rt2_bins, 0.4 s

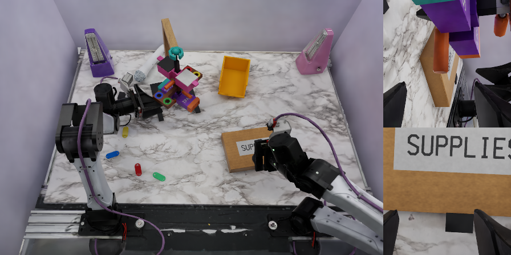R 198 -185 112, 73 20 -65, 22 -97 -4, 57. L 389 166 110, 42 -90 -11, -15 -19 97, 52. Camera -175 60 936, 50 -1 -87, 0 -100 1

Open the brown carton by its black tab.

0 125 124 127 126 131 126 84 128 128 128 128 128 128 97
